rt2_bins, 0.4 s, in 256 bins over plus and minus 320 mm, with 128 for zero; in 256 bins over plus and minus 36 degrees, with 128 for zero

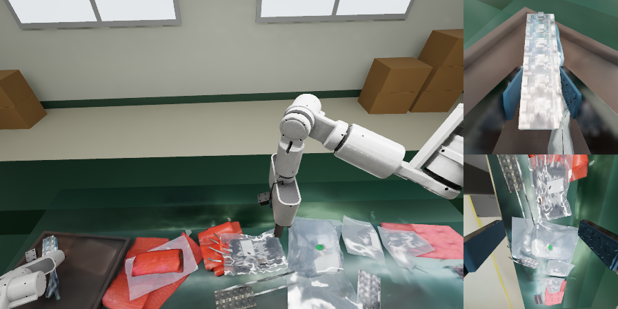R 413 -119 317, 0 0 -100, 100 -2 0, 86. L 421 691 57, 61 35 -71, 51 -86 1, 36. Base. Camera 58 2 879, 75 1 -66, 0 -100 -1

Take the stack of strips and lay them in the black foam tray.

0 128 128 128 128 128 128 23 125 132 128 131 128 131 192 128 128 128
